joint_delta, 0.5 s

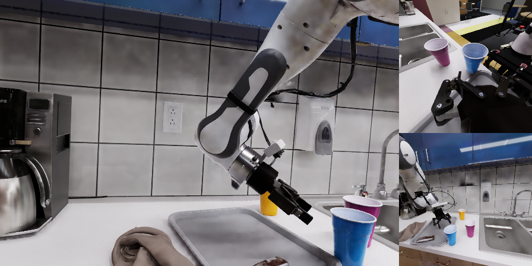R joints 14 36 3 -101 -33 86 -27, 474 -8 100, -49 -69 -53, -82 57 0, 87. Camera -78 425 316, 96 -26 -5, -25 -97 6

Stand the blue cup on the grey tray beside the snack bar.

R471456489392477572514500
